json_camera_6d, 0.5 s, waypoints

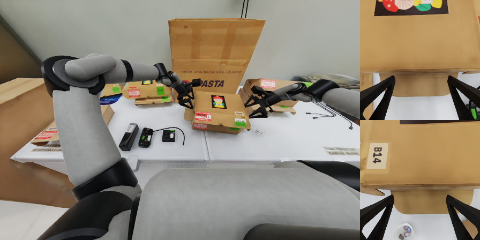R 375 -49 557, -61 47 64, 18 -70 69, 89. L 71 -104 596, 62 60 50, -17 73 -66, 88. Base. Camera 488, 0 -70 -72
{"right": {"position": [0.375, -0.049, 0.557], "rotation": [-0.773, -0.534, -0.341, 0.180, -0.701, 0.690], "gripper": 0.089}, "left": {"position": [0.071, -0.104, 0.596], "rotation": [0.764, -0.324, -0.557, -0.174, 0.728, -0.663], "gripper": 0.088}, "base": [0.000, 0.000, 0.000]}

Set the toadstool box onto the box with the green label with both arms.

{"right": {"position": [0.405, -0.083, 0.492], "rotation": [-0.777, -0.528, -0.342, 0.177, -0.705, 0.687], "gripper": 0.090}, "left": {"position": [0.037, -0.139, 0.547], "rotation": [0.770, -0.324, -0.549, -0.172, 0.724, -0.669], "gripper": 0.090}, "base": [0.000, 0.000, 0.000]}
